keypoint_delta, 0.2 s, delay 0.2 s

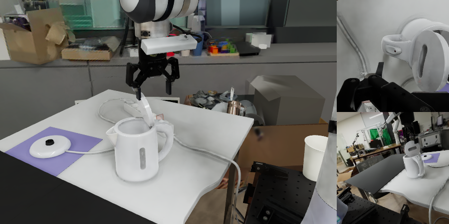R -40 290 733, 1 100 0, -89 1 -45, 88. Camera 529, 0 42 91, 100 0 0

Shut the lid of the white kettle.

R433506472506499498494500504
